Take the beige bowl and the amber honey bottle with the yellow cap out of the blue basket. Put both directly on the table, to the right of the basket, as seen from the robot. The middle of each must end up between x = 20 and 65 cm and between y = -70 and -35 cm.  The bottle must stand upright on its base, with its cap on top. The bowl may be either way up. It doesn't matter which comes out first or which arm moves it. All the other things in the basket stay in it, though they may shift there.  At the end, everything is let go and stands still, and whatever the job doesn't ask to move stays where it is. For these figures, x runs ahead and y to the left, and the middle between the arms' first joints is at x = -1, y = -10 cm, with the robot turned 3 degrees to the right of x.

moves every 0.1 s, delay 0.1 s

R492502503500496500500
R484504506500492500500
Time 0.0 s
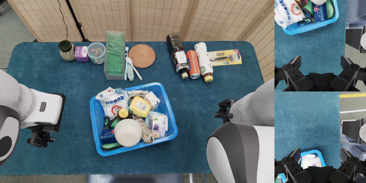C568 R561636271502600499491499400085e552553153 L435639278500600500495500400085e429553161

R470508511500485500500
R459512515500479501500
R465513514499483501500
R463516515498482502494
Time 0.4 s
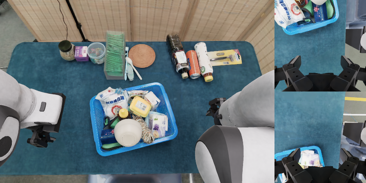C568 R554637273503600501505501400085e554553154 L435639278500600500495500400085e429553161

R461517517498481502494
R468514516498484502494
R463514517498483502500
R459515519498481502500
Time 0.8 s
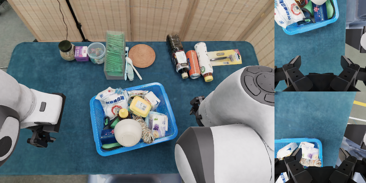C568 R545640276503600501522501402079e556551158 L435639278500600500495500400085e429553161

R465512517498484502500
R462514518497482502495
R459515519497480502495
R465513517497484502495
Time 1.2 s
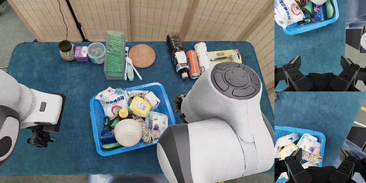C568 R536642279503600502539501408076e557549164 L435639278500600500495500400085e429553161

R461514518497483502500
R458515519498481502500
R464513516498484502500
R461515516498483502495
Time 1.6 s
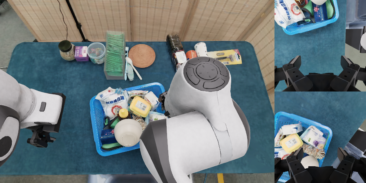C568 R526645283503600502554500416074e556547172 L435639278500600500495500400085e429553161

R458516518497480502495
R465514515497484502495
R461516517497483502500
R457517518498481502500
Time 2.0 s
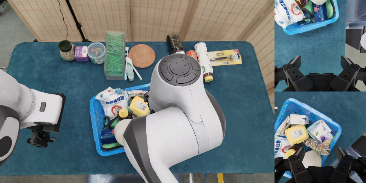C568 R517648287502600502568500427069e555545180 L435639278500600500495500400085e429553161

R463515516498484502500
R460518516498483501500
R458520518498481501500
R463519516498484501500
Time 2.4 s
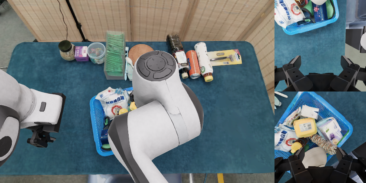C568 R507651290502600502580500440069e552545188 L435639278500600500495500400085e429553161

R462521517498483501500
R464522517498484501500
R465521517498484501500
R473518514498488500500
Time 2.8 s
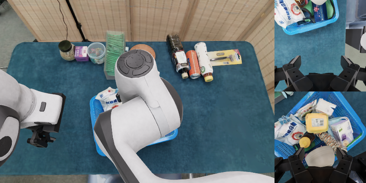C568 R497655294500600501588500453069e549545196 L435639278500600500495500400085e429553161

R477516513499489500495
R480515512499490500495
R482514511500491500500
R484513510500492499500
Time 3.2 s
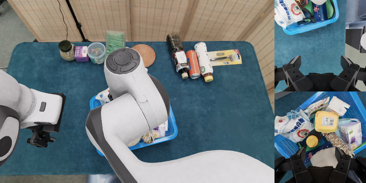C568 R491658296500600500593501462064e546546202 L435639278500600500495500400085e429553161

R486512510500493499500
R487511509500494499500
R488511510500494499500
R489511509500494499500
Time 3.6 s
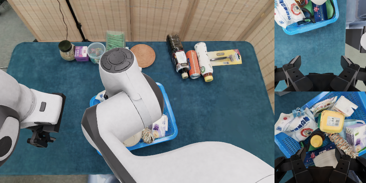C568 R487660297499600500594501467064e545547205 L435639278500600500495500400085e429553161

R490511509500494499500
R492510508501495498500
R494509507501496498500
R496508506501497498500
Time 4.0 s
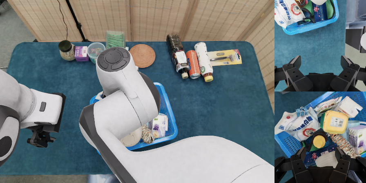C568 R486661298499600500595501470064e544547207 L435639278500600500495500400085e429553161

R496507506
R497507506
R497507506
R497506505
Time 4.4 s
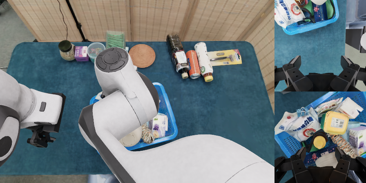C568 R485661298500600500596500471064e544547208 L435639278500600500495500400085e429553161

R497505503
R499503502
hold
hold
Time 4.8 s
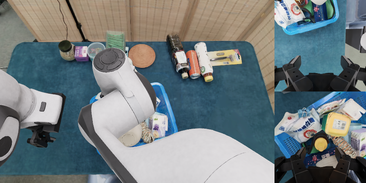C568 R484663299500600500596500473064e543548210 L435639278500600500495500400085e429553161

R501497499
R501498499
R501498499
R502498498
R502498498
R502498498
R502498498
R502498498
R502498498
R502498498
R502498498
R502498498
R502499498
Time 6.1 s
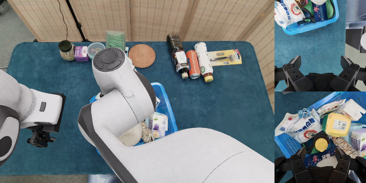C568 R484663300500600500596500472064e543548210 L435639278500600500495500400085e429553161

R502500498
R502500498
R502501498
R501501499
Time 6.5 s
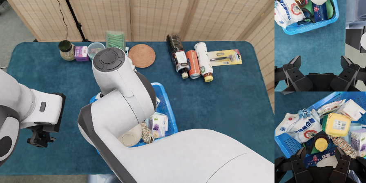C568 R484662300500600501596500472064e543548210 L435639278500600500495500400085e429553161

hold
R500512498
R500523496
R499532496
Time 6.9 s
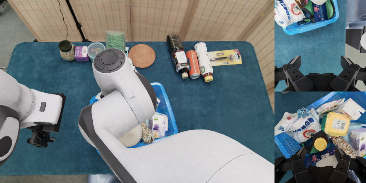C568 R485663299501600500596499472064e543548210 L435639278500600500495500400085e429553161

R497536499
R494536502
R492529505
R491526506
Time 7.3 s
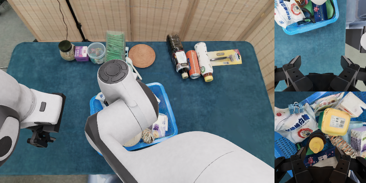C568 R487671296502600500596499472064e542548211 L435639278500600500495500400085e429553161

R490523507
R491521507
R491521507
R491519507
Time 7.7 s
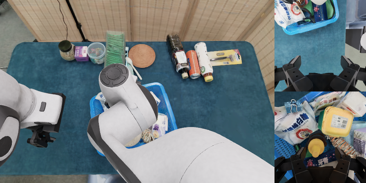C568 R487675296502600500596499472064e542549213 L435639278500600500495500400085e429553161

R491519507
R491520507
R491518506
R492515506
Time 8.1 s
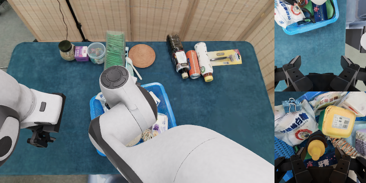C568 R487677296502600500596499472064e541550215 L435639278500600500495500400085e429553161

R492513506
R492511507500500502492
R492511507500500502492
R492511507500500502486
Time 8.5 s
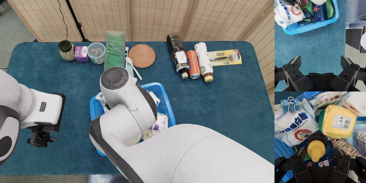C568 R486678297501600500596499472060e541550215 L435639278500600500495500400085e429553161

R493510505499500501493
R494508504499500501460
R495504504499500501460
R496500504500500501460
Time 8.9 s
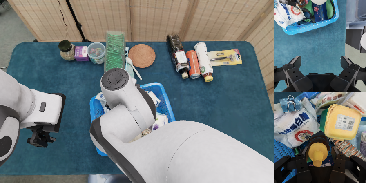C568 R485681297500600500596500472044e540551218 L435639278500600500495500400085e429553161

R498498502500500500461
R499499500500500500463
R499499500500500500463
R499499500500500500464
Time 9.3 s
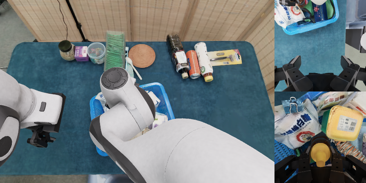C568 R485681298500600500596500472036e540551218 L435639278500600500495500400085e429553161

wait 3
R499485503
R499472506
R499453508
R499436510
R501419507
R502408503
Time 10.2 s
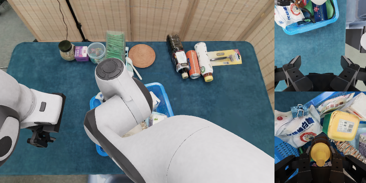C568 R484673301502600499596498472036e540551217 L435639278500600500495500400085e429553161

R504427498
R517433490500502502490
R529438483499504502490
R543454479498507502490
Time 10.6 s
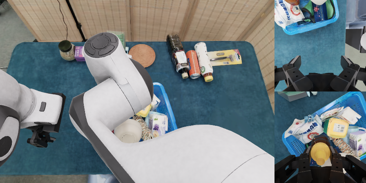C568 R483652303502600502596499470036e543548208 L435639278500600500495500400085e429553161

R552465478499509502490
R556477475499510502490
R546487475499508502490
R545492472499508502490
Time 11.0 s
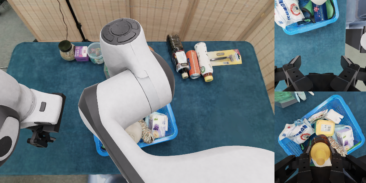C568 R495643302502600501592498462036e548546200 L435639278500600500495500400085e429553161

R545494471499509502490
R549494470499510503490
R541493473500509503490
R543493473500510503490
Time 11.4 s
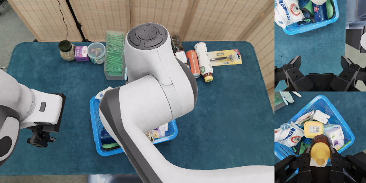C568 R507644298503600500589497454036e551545194 L435639278500600500495500400085e429553161

R544493472501510503490
R548494471501512503490
R540494473501510503490
R541494473501510503490
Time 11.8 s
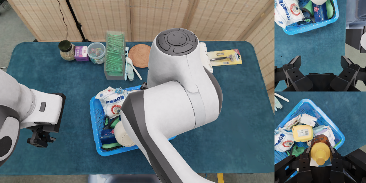C568 R519644295503600499584497446036e554545187 L435639278500600500495500400085e429553161

R542494473501510503490
R546495472501512502490
R538495474501510502490
R540495473501510502490
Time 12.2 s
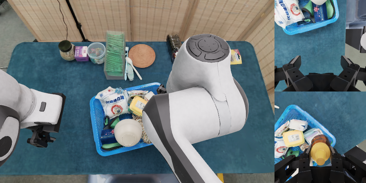C568 R530644292501600499579498438036e556545181 L435639278500600500495500400085e429553161

R542495472501510501490
R547496471501511501490
R540496473501509500490
R541500473501509500490
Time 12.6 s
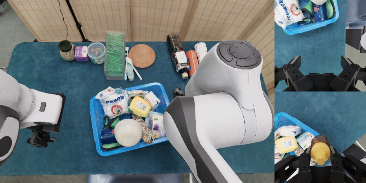C568 R541644288500600499572499431036e557546176 L435639278500600500495500400085e429553161

R543504473501509499490
R547507472501510499490
R538506475502508499490
R535513477502507499490
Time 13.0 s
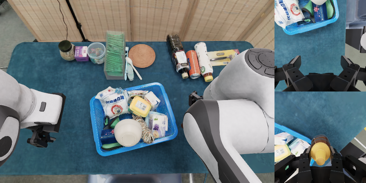C568 R553646284500600497565498424036e557547172 L435639278500600500495500400085e429553161

R531521479503506499490
R532529480503507499490
R526524482503505499490
R520530484503504500490
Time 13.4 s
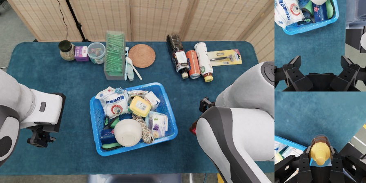C568 R562653281500600498559498419036e557547171 L435639278500600500495500400085e429553161

R515535488503503500490
R513542489
R511536491
R509538492
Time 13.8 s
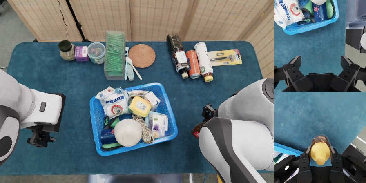C568 R565662279499600500556501417036e557547172 L435639278500600500495500400085e429553161

R507537495
R507535496
R506533495
R506523495
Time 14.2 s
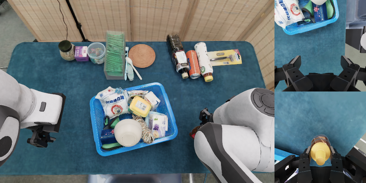C568 R566672278499600500555501417036e557545179 L435639278500600500495500400085e429553161

R506519495
R506515496
R505514495
R505514495
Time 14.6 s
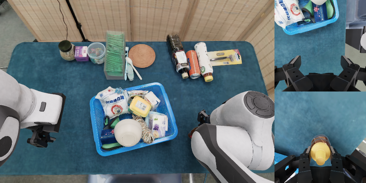C568 R566677278500600500555500417036e558545185 L435639278500600500495500400085e429553161

R504511494
R504511494
R504511494
R504512494
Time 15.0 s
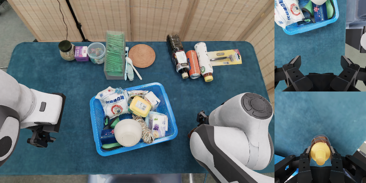C568 R567680279500600499555500416036e558545188 L435639278500600500495500400085e429553161

R504511494
R504508494
R503505494
R503505494
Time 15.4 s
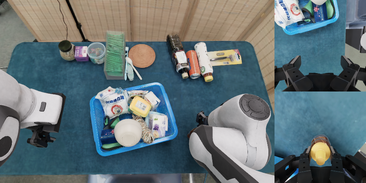C568 R567682279500600500555500416036e558545189 L435639278500600500495500400085e429553161

R503505494
R503505494
R503505494
R503505494
R503505494
R502502497500499500540
R500500500500499500540
R500486500500499500540
R500473499500499500540
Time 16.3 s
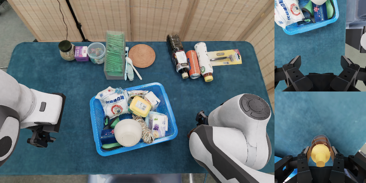C568 R567681279500600500555500416050e558545189 L435639278500600500495500400085e429553161

R498451496499499500530
R496432493499499500518
R478427493496502498506
R462429492493506496500
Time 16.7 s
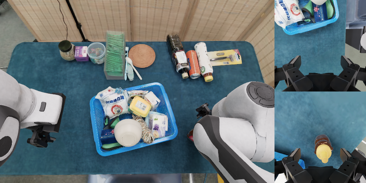C568 R567670282500600497555498417085e557545184 L435639278500600500495500400085e429553161

R451452492490508495500
R447474494488509495500
R448492496487510496500
R462502496489508498500
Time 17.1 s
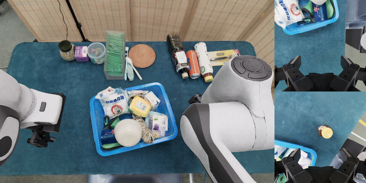C568 R553653282506599490548488413085e555546178 L435639278500600500495500400085e429553161

R463506499488508499500
R461506501486509499500
R455503501485511499500
R461502501487509500500
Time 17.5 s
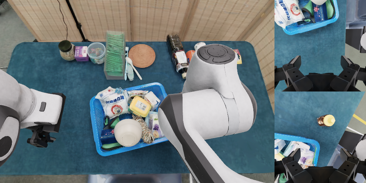C568 R542654283509598480540478411085e553545186 L435639278500600500495500400085e429553161

R459502502487508499500
R457502501487509499500
R453502501486510498500
R461501500488508499500
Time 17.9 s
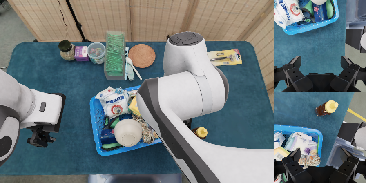C568 R530654284510595470532468411085e551545197 L435639278500600500495500400085e429553161

R460503501488508499500
R458504501487509499500
R454504501486509499500
R461503500489507499500
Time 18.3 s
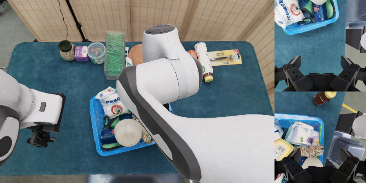C568 R519655286510591460524459412085e548547208 L435639278500600500495500400085e429553161

R460505501489507499500
R458507500489508499500
R457506500488508499500
R463505500490507500500
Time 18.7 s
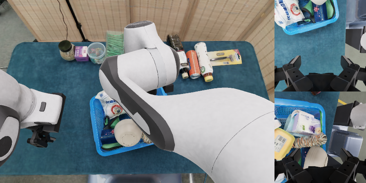C568 R507657287510587452517451414085e545551219 L435639278500600500495500400085e429553161

R467505500491505500500
R472504500492505500500
R476502498492504500500
R479500497493504501500
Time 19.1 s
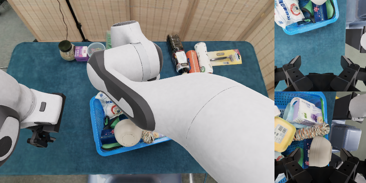C568 R498660289509584447512446417085e542555227 L435639278500600500495500400085e429553161

R482499497494504501500
R484498496495503501500
R486497495495503501500
R487496495495503501500
